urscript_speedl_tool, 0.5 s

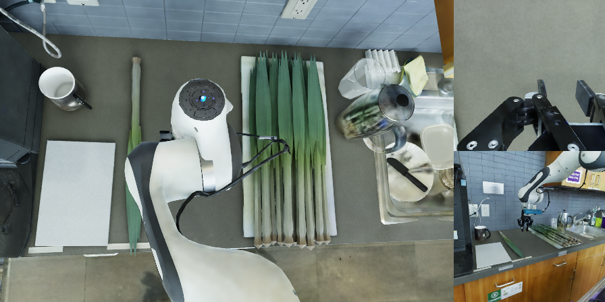R 11 782 159, -4 100 1, -100 -4 -4, 38. Camera 998, 14 97 18, 99 -14 0

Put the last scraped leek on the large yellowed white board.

speedl(in_tool([-0.012, 0.109, 0.038, 0.01, 0.01, -0.01]), a=5)
rq_move(122)
